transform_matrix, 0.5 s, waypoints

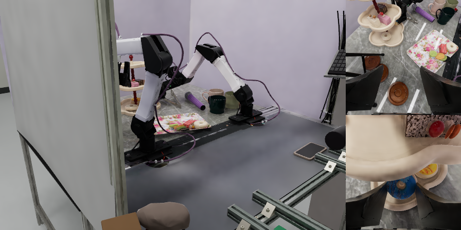R 488 -47 57, 23 95 -21, 97 -24 -1, 63. L 250 270 247, 45 -83 -34, -88 -47 0, 85. Camera -881 879 583, 73 -58 -36, -62 -78 0
right matrix: 0.061 0.972 0.228 0.488 0.197 -0.236 0.952 -0.047 0.978 -0.013 -0.206 0.057; gripper: 0.063
left matrix: 0.158 -0.880 0.447 0.250 -0.302 -0.474 -0.827 0.270 0.940 -0.004 -0.341 0.247; gripper: 0.085

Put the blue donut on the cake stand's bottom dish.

right matrix: 0.052 0.966 0.252 0.493 0.201 -0.258 0.945 -0.043 0.978 0.001 -0.208 0.052; gripper: 0.081
left matrix: 0.159 -0.880 0.447 0.250 -0.299 -0.475 -0.828 0.270 0.941 -0.002 -0.339 0.247; gripper: 0.086
